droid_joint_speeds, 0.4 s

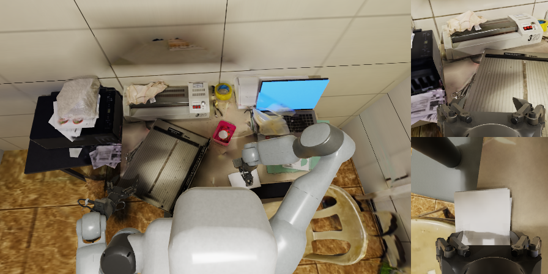R joints 52 59 -131 109 52 -22 -29, 327 -233 14, -14 -3 -99, 96 24 -14, 86. L joints 116 -70 -73 -136 -23 33 31, 298 346 169, 80 -17 -58, -23 -97 -3, 89. Camera 41 -11 1234, 40 -1 -92, -1 -100 1

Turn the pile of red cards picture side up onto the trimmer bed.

[0.30, -0.20, -0.12, 0.37, -0.10, -0.11, 0.28, 0.10, 0.00, 0.00, 0.00, 0.00, 0.00, 0.00, 0.00, 0.00]
